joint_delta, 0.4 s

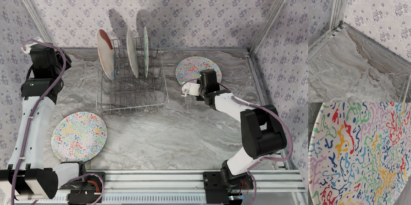R joints 15 92 50 -1 10 -77, 416 -222 98, 73 2 -68, 68 -4 73, 29. L joints 0 68 74 -33 -18 -27, 363 367 345, 84 34 -43, 48 -83 28, 52. Camera -171 3 931, 51 0 -86, 0 -100 0

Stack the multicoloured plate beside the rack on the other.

R496508489452516511501 L500500500500500500499
